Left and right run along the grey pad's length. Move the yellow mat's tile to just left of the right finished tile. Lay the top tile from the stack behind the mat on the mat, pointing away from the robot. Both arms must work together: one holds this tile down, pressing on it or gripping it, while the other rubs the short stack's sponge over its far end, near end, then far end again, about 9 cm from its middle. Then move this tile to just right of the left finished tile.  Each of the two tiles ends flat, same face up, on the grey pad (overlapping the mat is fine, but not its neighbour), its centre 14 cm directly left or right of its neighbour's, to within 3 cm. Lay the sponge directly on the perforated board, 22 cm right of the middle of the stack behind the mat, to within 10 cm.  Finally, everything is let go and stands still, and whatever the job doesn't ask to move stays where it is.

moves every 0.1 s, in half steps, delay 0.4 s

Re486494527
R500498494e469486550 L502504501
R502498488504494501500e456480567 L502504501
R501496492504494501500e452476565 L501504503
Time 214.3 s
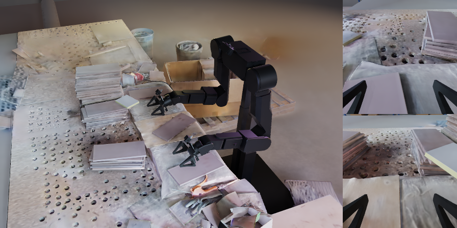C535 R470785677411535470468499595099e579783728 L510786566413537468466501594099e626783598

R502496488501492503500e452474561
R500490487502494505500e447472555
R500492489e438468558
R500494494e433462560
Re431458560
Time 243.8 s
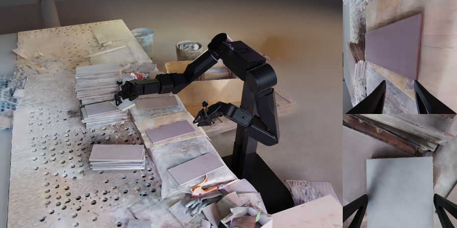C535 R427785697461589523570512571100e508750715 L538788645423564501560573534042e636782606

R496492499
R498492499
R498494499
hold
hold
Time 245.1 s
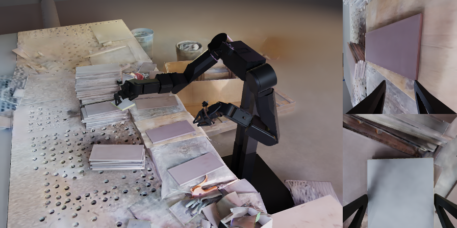C535 R426784698462590523570511570100e507749714 L538788645423564501560573534042e636782606

R500504494505500493500
R500502494
R498500493
R501502492
R501502492
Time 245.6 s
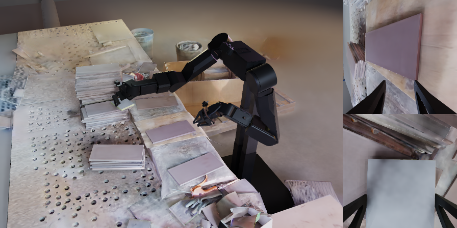C535 R425785698468590529571502570100e504745712 L538788645423564501560573534042e636782606

R500500494
hold
hold
hold
R500500500502500501485 L496498492505502498500
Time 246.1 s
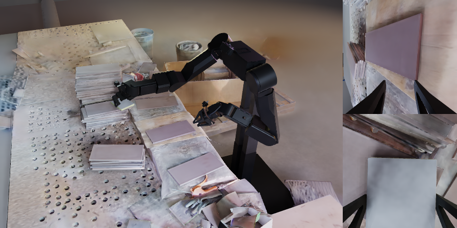C535 R425785697469590530571501571100e503744711 L538788645423564501560573534042e636782606

R500500500500500500485 L492496486508504495500
R501500498500500500489 L479486464515504493506
R500500500500500500489 L467474456524506492506
R501498498500500500489 L453464431526502495506
L452464435528502493500
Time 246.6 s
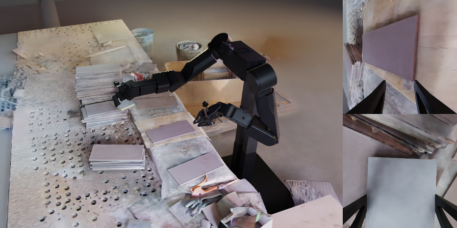C535 R425785697469590530571500571096e503744711 L539790646425566504563569534042e635782606

R502486494 L452472435527502491505
R505476491500498500490 L452484439526504486500
R515466478501486503490 L447498448527504484505e432498443
R523458468500478506490 L440508461528504483500e433490422
R534468466502472507490 L448526472522510481500
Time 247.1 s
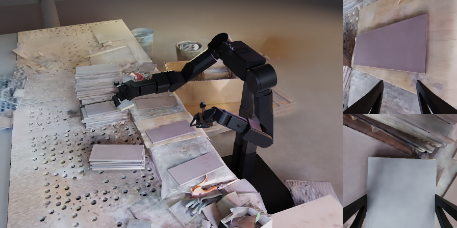C535 R426785696470590531571500570096e503744711 L533784636436570532576549543050e627783601

R550492468503470503490 L451534484521510482500
R544504474502476501490 L464524499518508485500
R536492479508472507490 L461522501518508485506
R544498463499470504490 L458520504522512487506
R543504465499472502490 L462522494515508488500e454482457
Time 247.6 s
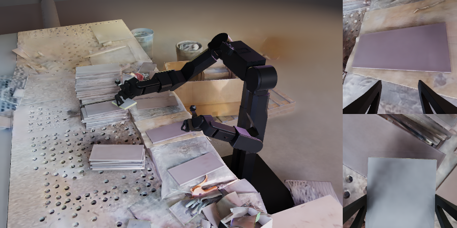C535 R434779684466592522558502581096e503743715 L520784628447566554583527549054e612782591

R549516467500472500490 L470524500516508487500e462482460
R554522465501470498490e509504522 L478528507518510485500
R550520469501474498490e502498522 L476526506513506488500
R545512472504474501490 L486518510509506493500
R548512462500470500490 L493512512508506495500
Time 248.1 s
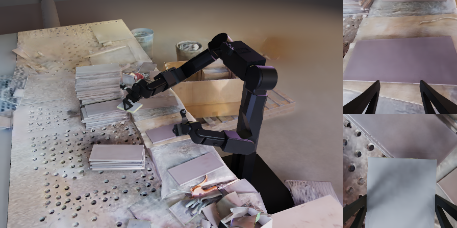C535 R441777676459590516540502591096e503742721 L512787629456559567587512547059e602780586

R550518469501474498490 L494508511506504496500e485490482
R557526468501474498490e506504513 L495502509e491490479
R556520459501470498490e501500509 L500502506
R548510469502474501490 L501504496
R544510467499474502490
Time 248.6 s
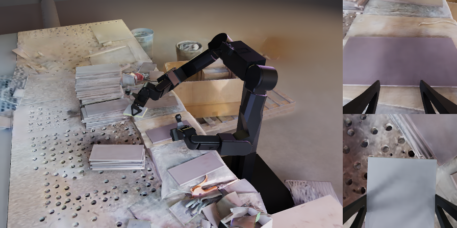C535 R451780665456590507518501598096e504743722 L508791630463554575590500545059e597778583

R554518458501468498490
R558524466500474496490e501502503
R556522463499474497490e500500500 Le498492482
R554514458500470500490 Le498492482
R544508461498474499490 L501500496
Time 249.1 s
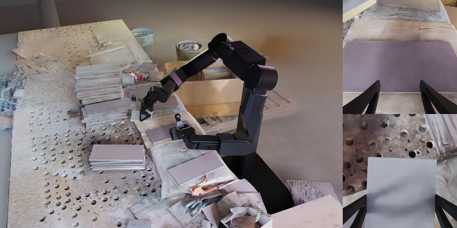C535 R461783655455589497493500600096e505744722 L508791632464553576590499543059e596777581

R544514467499478497490 L499496502
R546518468500480496490 L499496504
R545522472498482495490e498500493 L499496504
R539520476498486495490e498498495 L499496502
R528508487501488498490
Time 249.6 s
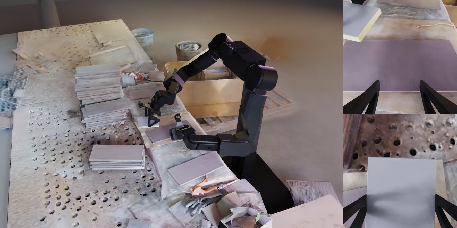C535 R470786646456589489474499596096e505745721 L508792631464554576590499543059e596777579

R515496488497492501490
R516496485497492501490
R519500484498492499490
R521502482498490499490
R521504484498490499490
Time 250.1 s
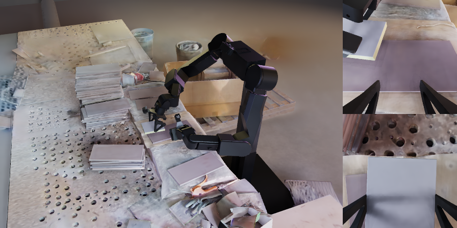C535 R476791642460590485464500593096e505746719 L508792631464554576590499543059e596776579

R519504490498494499490
R517502494e496496499
R515500495e496494500
R512498496
R505492498
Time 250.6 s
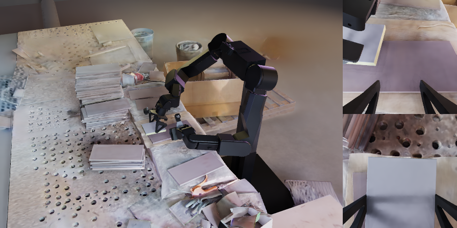C535 R477791639460590483460499592096e505746718 L508791631464554576590499543059e595776579

R505494498
R504496500
hold
hold
hold
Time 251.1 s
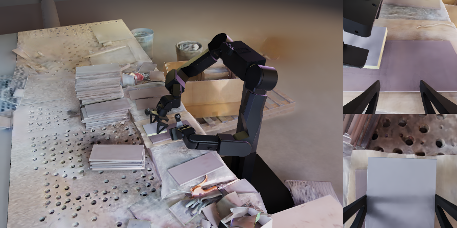C535 R479791638460590482459500591096e505746718 L508791631464554576590500543059e595776579

hold
L500506500
R500500500 L498512499
R500508500 L498526499
R501516498 L497536497
R502532501 L497538497
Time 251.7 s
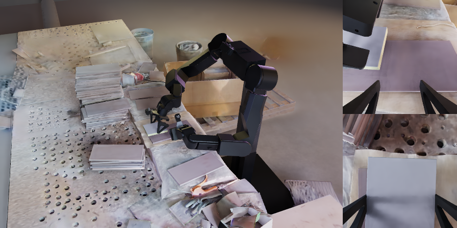C535 R480791638460590481458500591096e505746718 L508791631464554576590500543059e596776579

R501546503 L496536494503496497500e500498494
R514554509505502493490 L496524499e502496490
R521546512503502493490 L504520501
R540528519 L505518498
R559520531501500496490 L505518498
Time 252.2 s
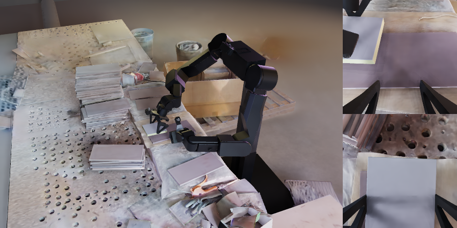C535 R479792637458588480457500590096e505746718 L507796630463554576590502543059e596776579

R577514533 L505518498
R579516545 L505518498
R563516536 L505518498e500494487
R567514531 L505516498e500494487
R571514537 L508516496
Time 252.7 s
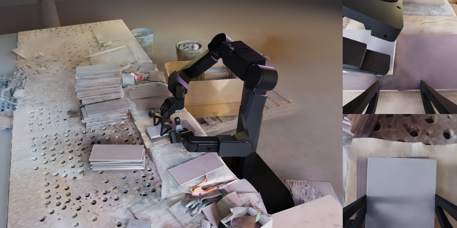C535 R486796639459589479458502591096e508750720 L506797631463552577590502543059e595776578

R568516534503496497490 L506514496
R568514534 L504514495
R571514537e527524519 L502512494
R568516534502498494490e530526522 L502512494
R571520537503500493490 L502512494
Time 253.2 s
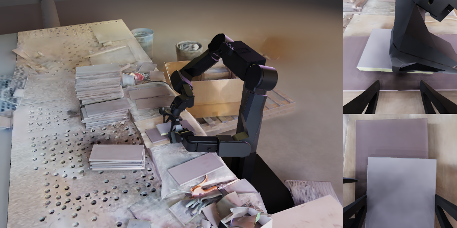C535 R501796647459589479457502590096e512752725 L506797631463552577590502543060e595775577

R571512539 L504512495
R562516534504498495490 L504512495
R547514528504500495490 L502512494
R534512530503504497490 L502512494
R508518518504506495490 L502512494
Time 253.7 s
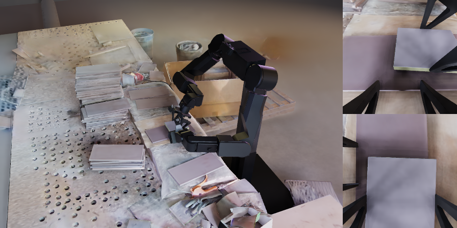C535 R513796653458588479459502591096e515755727 L506797631463552577590502543060e595775577

R475516504503506497490e528520521 L502512494
R442510489503508499490e520514514 L504512495
R432518488505512498490 L504512495
R446514491504508501490 L504512495e500494489
R446514484504506500490 L502512494e500494489
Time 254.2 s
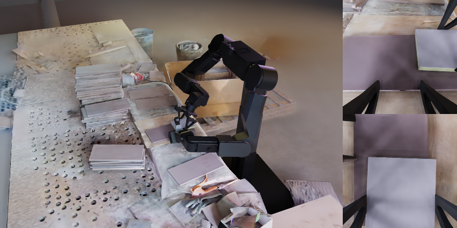C535 R518796655460589479458502590096e517757728 L506797631463552577590502543060e595775577

R435514480504506500490 L504512495
R440512484504508501490 L504512495
R442516485504508500490 L504512495
R438514477505504498490 L504512495
R441514482504506500490 L504512495
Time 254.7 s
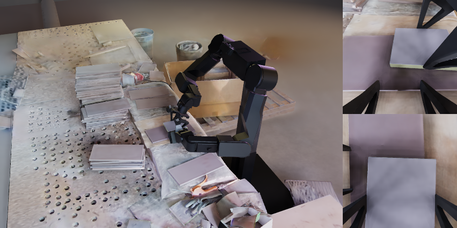C535 R505797651460590481460502592096e518757729 L506797631463552577590502543060e594775576

R443516481504506500490 L504512495
R441514476503502499490 L504512495
R446514478 L504512495
R445516482504504500490 L504512495
R441516476e480486469 L504512495
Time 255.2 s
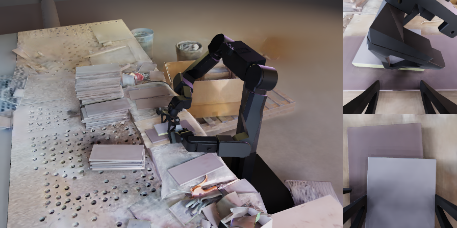C535 R493797646460590481461502592096e515756724 L506797631463552577590502543060e594775576

R440508478504504500490e478482468 L504512495
R453504489506502500490 L504512495
R463490495503498497490 L505502491
R459470495500498500490 L507492488
R434466505 L512474474499500497507
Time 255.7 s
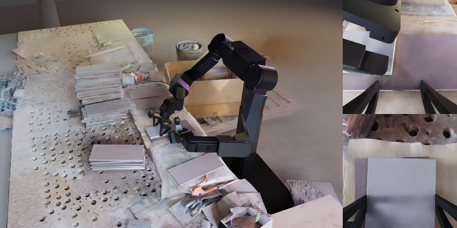C535 R482797638460589480459502591096e511754719 L506797631463552577590502543060e594775576

R422482516500502504490 L514458467499500502507
R429498525502504505490 L510460472
R428506533503506503490 L511454470504502508508
R420510536501506503490 L514452456504502506507
R409506539500508504490 L519458437
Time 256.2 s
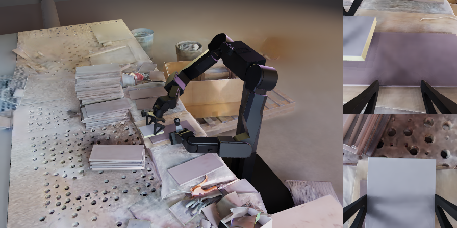C535 R471790634460589477454502589096e507748717 L509796626465556575590498544065e596773572

R407506542502510505490 L516456433499500508508
R412510542502508505490 L512452438501500509508
R415510539501508503490 L513452437502500507505
R439510537502508501490 L506460455499500508500
R438510535503508503490 L507462453501500509507
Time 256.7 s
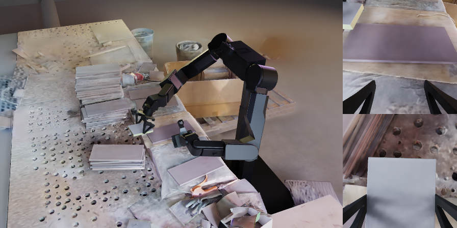C535 R457790636457587475453502588096e505745718 L514791616466556576590497543073e601769563

R436514529 L512456451504502508507e516462457
R422514533501508503490 L514456433502500507500e520452446
R440510529499508502490 L509468446
R457526518500506500490 L510478461501500503508
R461542502499502502490 L513476458505502504508
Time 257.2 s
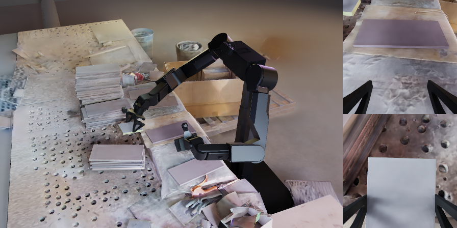C535 R442791640453585474453501588096e502742718 L518786602465555576590498543083e605762554

R454550504 L514472439
R465538508501506498490 L506474445e511460466
R472540511500506500490 L501472445500496504507e510458467
R476550506 L512480445499502502507
R482558502 L514482439
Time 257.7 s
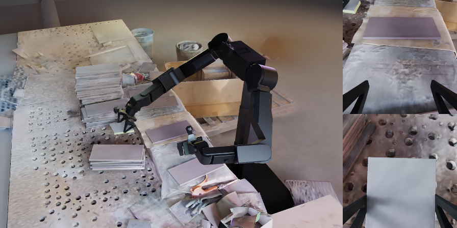C535 R428796642450582473453500588096e501739714 L524782587466555576591499541092e610753544

R487544501501504498490 L507484453
R491532507 L501482462
R493528512 L502478467502500507500e504474482
R497526509 L498478465502498507500e505470481
R499522502 L503478469
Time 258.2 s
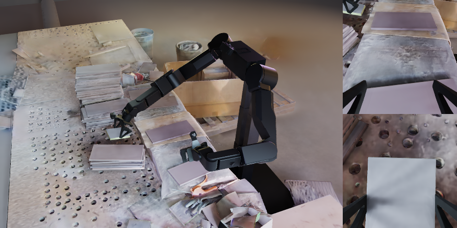C535 R423804641448581472453500588096e500739707 L527779573466556576591498542098e613745538

R500518500 L500486487
R499516502 L498488493
R499516504 L496486492e498482489
R499516504 L493482491502500505500e499476487
R501518503 L500482487
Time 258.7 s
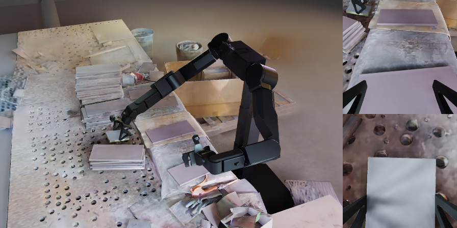C535 R422808642448581473454500589096e500740704 L529777565465556575590499543098e614740534

R501518503 L498484493
R503516503 L495488502505502504500
R505516504 L492488505e498490495
R505516504 L489484507502500505500e498490495
R504516506 L495486507
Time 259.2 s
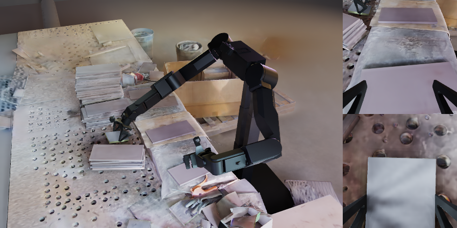C535 R422809642447580473454500589096e500740702 L530777561464556575590499543098e615737533

R506516507 L496486511502504505500
R506516507 L495488513502504505500
R503510503 L494490511
R503508503 L495488507
R502508505 L496492505
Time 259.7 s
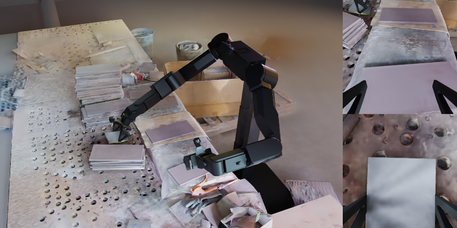C535 R421809642447580473454500589096e500739701 L530777560464555575590499544098e614736532

R503506503 L497494503
R503506503 L497496501
R503506503
R503506503
R503506503
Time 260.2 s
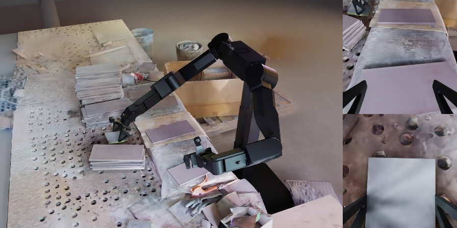C535 R421810642447581473454500589096e500739701 L530776561465555576590500543098e615736532

R503506503
R503506503
R503506503
R503504503
R503504503
R503504503
R504504501
R504504501
R504504500500500500514
R503502499500500500505
R501498496
R500500500500500500500
R500500500
hold
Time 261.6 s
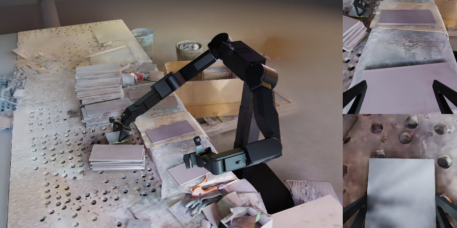C535 R423812643448581473455501589098e501740701 L530775561464555576590500543098e614736532

hold
R499494502
R499490502
R501476498
R498460499
R501432498
R501406498495498507500
R511382493494494511500
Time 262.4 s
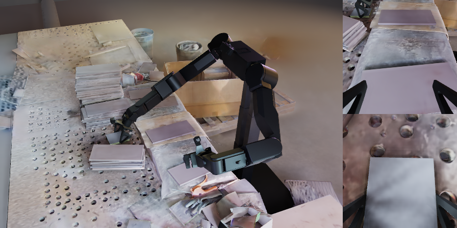C535 R424812643449582474456501590099e501741702 L530775561464555576590500543098e614736532

R524376494493494512500
R544396486489494513500
R557420485487494512500
R551442485489494511500
R552454487489496511500
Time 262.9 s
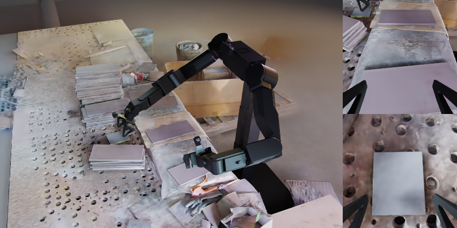C535 R430799647451584477458500591099e502742714 L530775561464555576590500543098e614736532

R553456490489498513500
R563464491487496512500
R567468493488496510500
R564464494489498513500
R563460491489498513500
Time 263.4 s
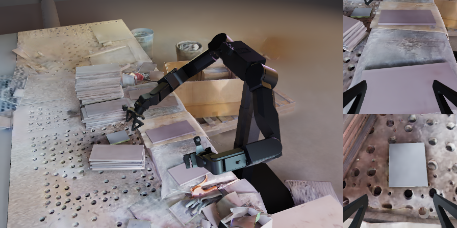C535 R443793647447581473458503591099e507746725 L530775561464555576590500543098e614736532

R568464489487496512500
R567466491487498512500
R568470495488498510500
R569470494489496511500
R570472494489496511500
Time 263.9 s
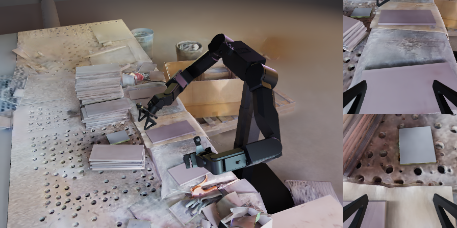C535 R461792648443576468459507591099e515753732 L530775561464555576590500543098e614736532

R571474492488496510500
R570476494488498508500
R566476495490498509500
R559474490490496509500
R536476488492496505500
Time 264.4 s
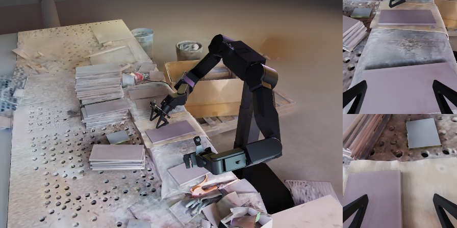C535 R479791649439570464460512591099e524760736 L530775561464555576590500543098e614736532

R526482488492496505500
R517484489492498510500
R520490492493498506500
R510496491496498505500
R498492489496498505500
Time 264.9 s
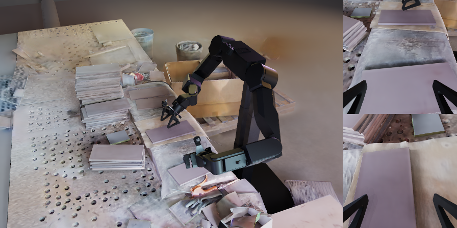C535 R493791650436566461460515590099e532765739 L530775561464555576590500543098e614736532

R494496487
R492498488
R491500490
R491502490e507508494
R489502489
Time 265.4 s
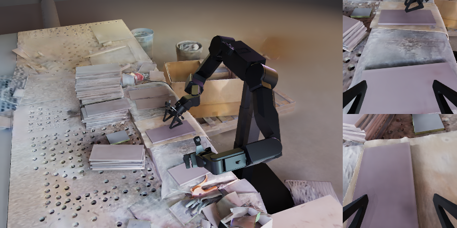C535 R497793650435564460459515590099e535767740 L530775561464555576590500543098e614736532

R488500493
R481488493496502505500
R482484491496502505500
R486486493
R486486493
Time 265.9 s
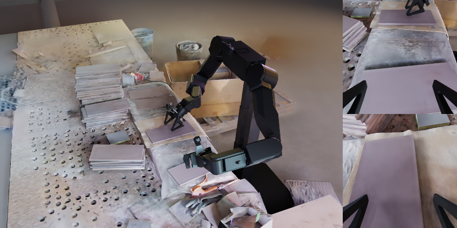C535 R498797650436565459458515590099e538768740 L530775561464555576590500543098e614736532

R486486491
R486486493
R489490494
R491490497
R491490497
R494492498
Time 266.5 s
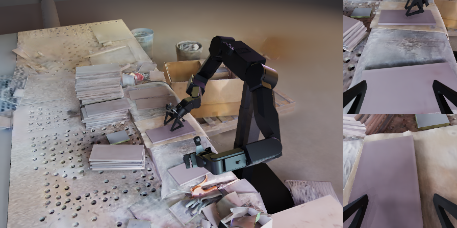C535 R498797649436565459458516590099e538768740 L530775561464555576590500543098e614736532

R496496499
hold
hold
R502500494
R504500489
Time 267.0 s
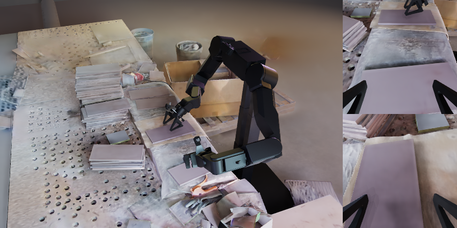C535 R497796649435564459458516590099e537768739 L530775561464555576590500543098e614736532

R511504476
R514504467
R523506455
R531508445501494498500
R534508438501492498500
R536506437503492499500
R538506433503492499500
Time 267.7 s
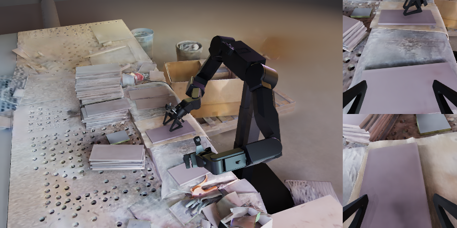C535 R498795644434563459460516590099e537770733 L530775561464555576590500543098e614736532

R538506431500492500500
R540508434501494498500
R541508436503494499500
R540506434502492501500
R540508434502492501500
